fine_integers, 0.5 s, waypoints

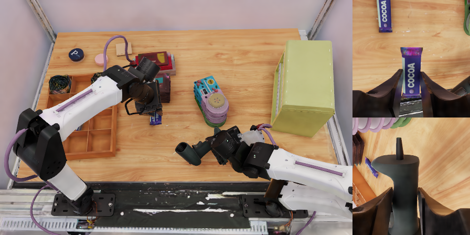R 186 -114 83, 70 16 -70, -58 -44 -68, 35. L 275 70 139, 34 -21 -91, 7 -97 25, 24. Camera -187 -27 936, 48 3 -88, 1 -100 -3
18625,-11398,8252,-21670,12394,-7746,3505,27496,7048,13867,28562,1674,4958,2408

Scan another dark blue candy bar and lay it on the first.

18620,-11417,8227,-21685,12395,-7756,0,32852,9374,7115,30394,543,7402,1332
